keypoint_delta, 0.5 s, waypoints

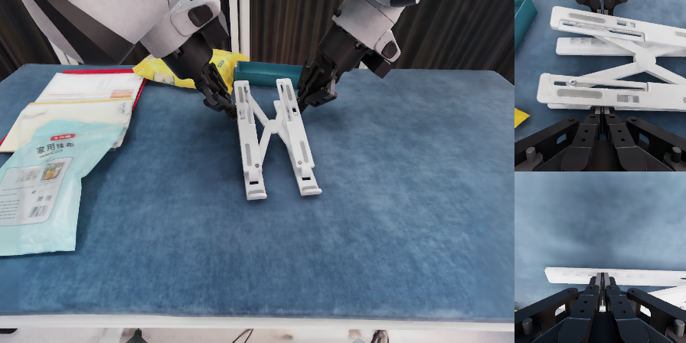R 84 307 475, -50 86 -10, 17 -1 -98, 1. L -47 302 456, 50 86 8, 15 0 -99, 1. Camera 340, 1 72 69, 100 -1 0

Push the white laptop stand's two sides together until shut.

R462500494503500502500501510 L506504502498500505499501497
